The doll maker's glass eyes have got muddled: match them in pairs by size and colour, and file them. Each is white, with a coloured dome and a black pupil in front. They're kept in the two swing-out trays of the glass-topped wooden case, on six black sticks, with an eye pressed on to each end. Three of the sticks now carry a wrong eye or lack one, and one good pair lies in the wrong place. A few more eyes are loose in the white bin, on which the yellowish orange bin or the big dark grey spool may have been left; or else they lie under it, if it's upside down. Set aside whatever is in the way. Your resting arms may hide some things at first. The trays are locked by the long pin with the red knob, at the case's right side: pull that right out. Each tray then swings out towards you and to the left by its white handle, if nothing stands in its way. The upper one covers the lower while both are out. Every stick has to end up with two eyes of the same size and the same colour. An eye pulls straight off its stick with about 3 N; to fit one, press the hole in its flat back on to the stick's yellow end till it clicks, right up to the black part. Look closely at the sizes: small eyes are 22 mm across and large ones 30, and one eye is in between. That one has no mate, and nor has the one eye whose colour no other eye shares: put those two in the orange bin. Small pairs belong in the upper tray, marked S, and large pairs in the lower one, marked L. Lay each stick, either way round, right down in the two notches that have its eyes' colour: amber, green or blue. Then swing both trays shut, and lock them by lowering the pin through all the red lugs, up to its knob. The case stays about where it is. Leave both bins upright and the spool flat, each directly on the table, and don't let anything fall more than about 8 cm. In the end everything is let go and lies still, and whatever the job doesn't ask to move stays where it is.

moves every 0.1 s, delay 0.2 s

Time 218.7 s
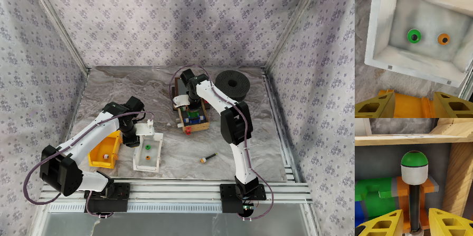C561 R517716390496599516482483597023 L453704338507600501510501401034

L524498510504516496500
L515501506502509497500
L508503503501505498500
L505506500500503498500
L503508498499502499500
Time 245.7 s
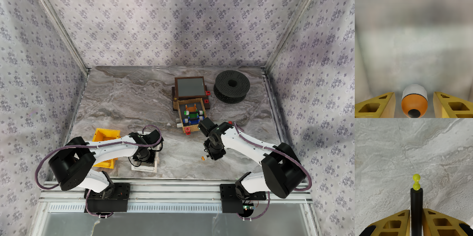C561 R538724326500600500545500411010 L459734324497600509599504486033

R483497518512488498491 L500500500500500500480
R479498519516483495491 L501500500500500500489
R480499520518480493491 L501500500500500500492
R481498519519479491491 L501500500500500500492
R482497519519478490491 L501500500500500500492
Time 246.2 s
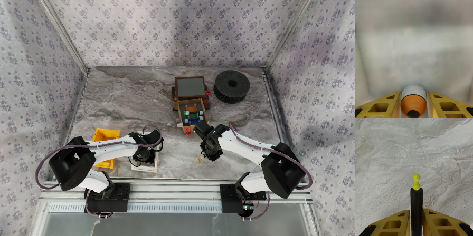C561 R533725327501600509558507419010 L459734324497600509599504486021

R483496519519479490491 L498485498499500500490
R484495519518480491491 L496470496498500501490
R488494519516485493491 L496466496
R490496517516484492491 L497460497
R490498515517482490491 L495462495
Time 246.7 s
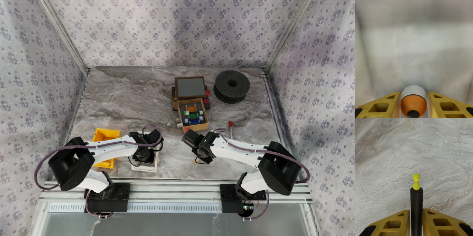C561 R526725328505596526578513439010 L459730324497600509599504486021

R489500513518478489491 L493461493
R490501513518477488491 L493460493
R488498515519478488491 L493459493
R484496517520478489491 L492459492
R480494518521478491491 L495459494499500499490
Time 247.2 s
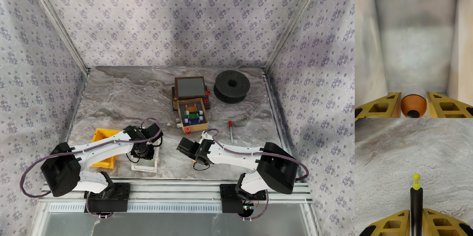C561 R522725329505591542593512464010 L459718325498600509599504486021

R480493518521478492491 L498460495500501498490
R480492518521479492491 L511465502501506492490
R479491517521479492491 L523471508501510486490
R484491516517484494491 L522479507500510486490
R483491516517484494491 L522481509501513483490
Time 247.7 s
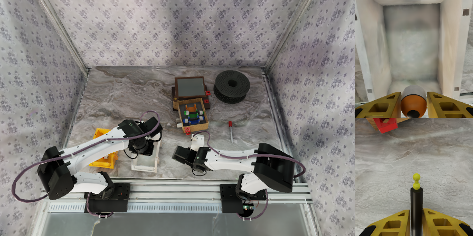C561 R515724331497582557600508494010 L462707326502599511598500482021

R480490516519483494491 L522480510502516480490
R477489515520480494491 L525478514503520476490
R475488514521479494491 L527477514504523474490
R474486515522479495491 L528478514504525474490
R473485515522479495491 L529480512504527474490
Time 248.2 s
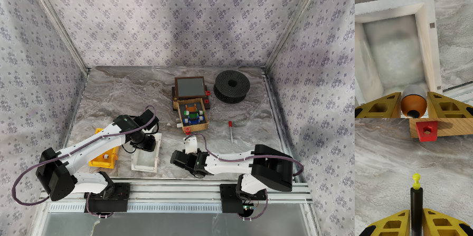C561 R509724332487574567598500519010 L466704330519598507593484467021

R471485514522478496491 L529478512504526474490
R470484513521478496491 L529477512504526474490
R470483512521477497491 L529477513504525475490
R469482512520477498491 L530474514505524474490
R468481512520477499491 L530472515506524474490
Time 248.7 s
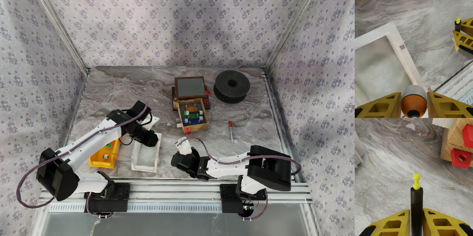C561 R502723334472563573588486546010 L471702334542591499576464446021

R466479512520476500491 L529471514506523473490
R470478512519480499491 L523475513503521477490
R476476513518484499491 L518479512501518481490
R482478511514490501491 L513486507502513487490
R487483510510495502491 L509493501502509491490
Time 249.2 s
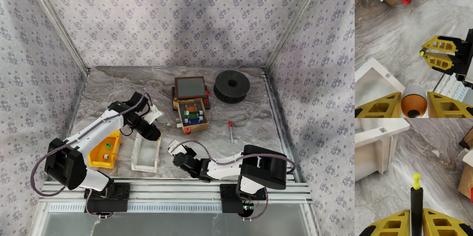C561 R494720335456553573570469565010 L478699341558581489554452430021

R491487509507498503491 L512497496502505492490
R493489509505500504491 L516500495500503492490
R493490508504501505491 L518502495500502493490
R494490508504501505491 L518499497500501493490
R494490507503501505491 L517499497499501493490
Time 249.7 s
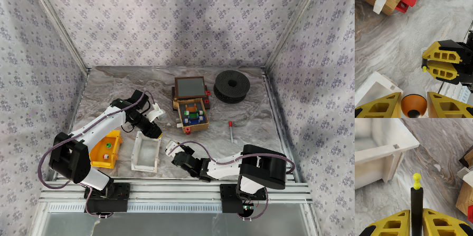C561 R493719336453550573565463567010 L479701342559580488549453427021

R495490506503501505491 L514500496498501494490
R496492504502501504491 L512502495498501494490
R497495502501501503491 L512502493498502495490
R499497501 L512502493498502495490
L512499495498502495490
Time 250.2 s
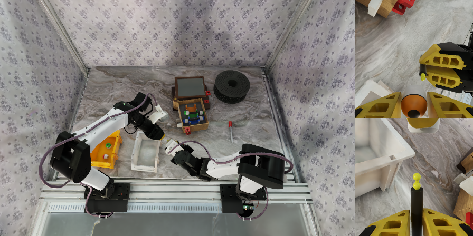C561 R491716338451546574567464566010 L481704341560579488548453426021

L510497496498501495490
L509496497498501495490
L509495496498501495490
L508495496498501495490
L508495496498501495490
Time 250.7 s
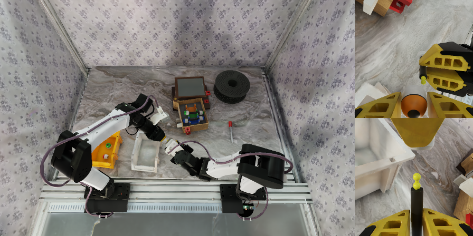C561 R491716338451546574567464565010 L482705341560579488547453426021

L508495496498501495490
L506496496498501496490
L504497497499501497490
L502498499
hold
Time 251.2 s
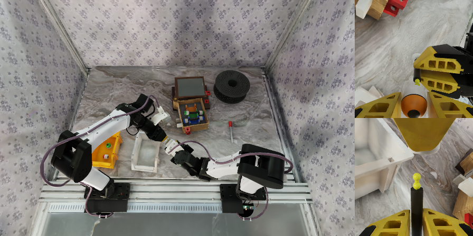C561 R491716338452545575567464565010 L484704340563576486545449426021

hold
hold
hold
R499497501499501500491
R499495502498501500491
R499492503497502499491
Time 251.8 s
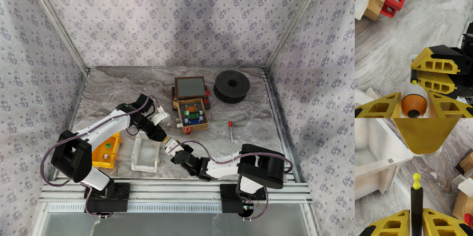C561 R491716338452545575567465565010 L484704340564576485544449426021

R500491504496502499491
R502492503497502500491
R503494502
R503497499
R503497499
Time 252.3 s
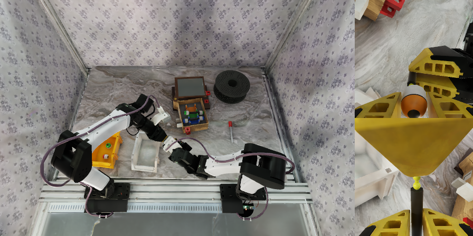C561 R490714339454548575569466564010 L484704340564576485544449426021

R502496500
R501495500
R501495500
R500497500
hold
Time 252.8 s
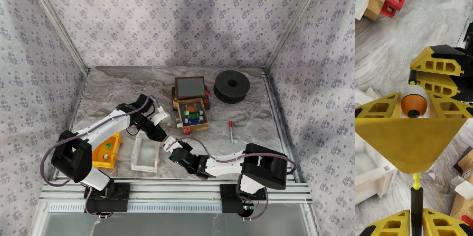C561 R491713339454548575569466564010 L484704340564576485544449426021

hold
hold
hold
hold
hold
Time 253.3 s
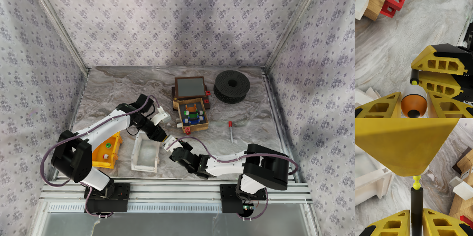C561 R491713339454548575569467564010 L484704340564576485544449426021

hold
R498498501
R496495501501500501491
R494492502
R492490502501500503491
R490485503502500505491
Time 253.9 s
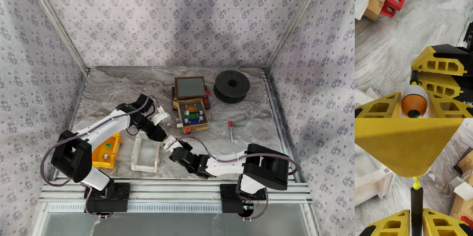C561 R490713339454548574569467564010 L484704340564576485544449426021

R489480504503500508491
R486476504504500509491
R487476504504500509491
R487475505504500510491 L500501498
R486473505504500511491 L499502497499500501490
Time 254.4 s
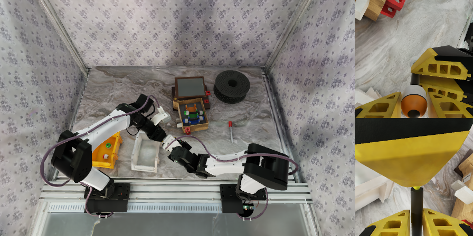C561 R489711339453548574569468565010 L484704340563576486544449426021

R485471505505500512491 L499504495498500501490
R484468505505500513491 L499505494
R483466505505500514491 L499506493497500502490
R482464506506500515491 L499507492496501502490
R483465506506500514491 L499507492496501502490
R484467505505500514491 L498507492496500502490
R484467505505500514491 L498507492496500502490
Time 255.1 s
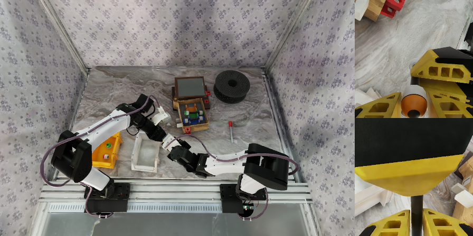C561 R488710340452547574569468565010 L484704340563576486544449426021

R484467505505500514491 L499507492496500502490
R484467505505500514491 L499507492496500502490
R484467505505500514491 L499507493496500502490
R484467505505500514491 L498507493496500502490
R484467505505500513491 L498507493496500502490
R484468505505500513491 L498507493496500502490
R491482503503500508491 L499504496498500501490
R498496501501500502491 L500500499500500500490
R500499500500500500491 L500500500
L500500499500500500516
L500500499500500500516
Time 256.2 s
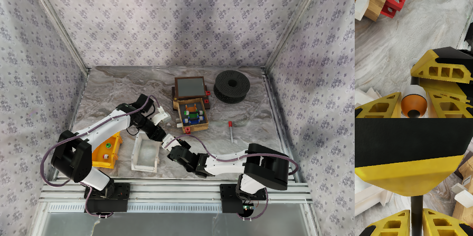C561 R488711340452547574569468565010 L484704340563576486544449426021

L500500500500500500511
R507514497499500496491
R507514498499500496491
R507514498499500496491
R507514498499500496491
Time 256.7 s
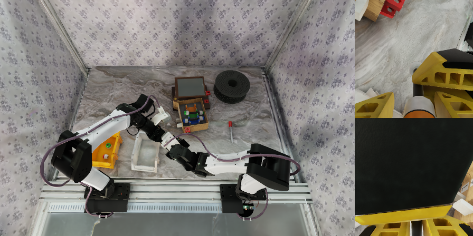C561 R486706340451544575571470564010 L484704340563576486544449426036

R506514498499500496491
R506514498498500495491
R505512498498500495491
R504511498499500496491 L490491497501501499500
R504511499499500496491 L481481495502502498500
